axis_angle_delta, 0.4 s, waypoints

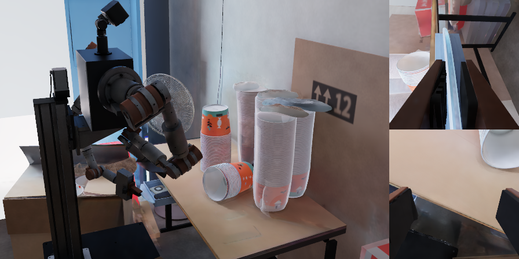R 207 -41 125, 70 1 -71, 32 -89 31, 64. L 104 126 -34, 50 -85 -15, -9 12 -99, 9. Camera -334 -1717 992, 35 87 -34, 93 -37 0

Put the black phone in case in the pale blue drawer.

right position: 1.5 -1.2 0.4; rotation: -0.59 -0.51 0.63 8.6; gripper: 4.9
left position: 1.1 0.0 0.0; rotation: 0.05 -0.35 -0.94 0.5; gripper: 0.4
